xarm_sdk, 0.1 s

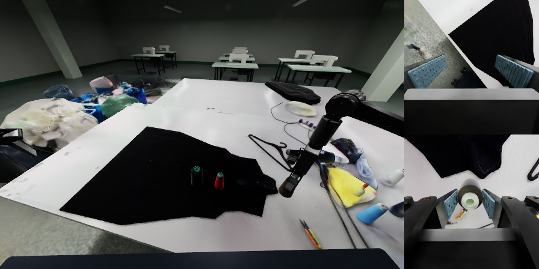R 439 -381 162, 0 0 -100, 68 -73 0, 44. L 354 491 392, 29 -2 -96, 61 -77 20, 84. Base. Camera 104 -3 667, 81 -1 -59, -2 -100 0
right.set_servo_cartesian([439.3, -381.5, 161.8, 180.0, 0.2, 43.2])
right.set_gripper_position(439)
left.set_servo_cartesian([354.5, 490.7, 391.8, 168.0, -12.3, 40.8])
left.set_gripper_position(850)
base.move(0.0, 0.0, 0.0)

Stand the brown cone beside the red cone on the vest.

right.set_servo_cartesian([459.2, -332.5, 152.4, 180.1, 0.2, 43.2])
right.set_gripper_position(374)
left.set_servo_cartesian([354.5, 490.5, 391.9, 168.0, -12.3, 40.9])
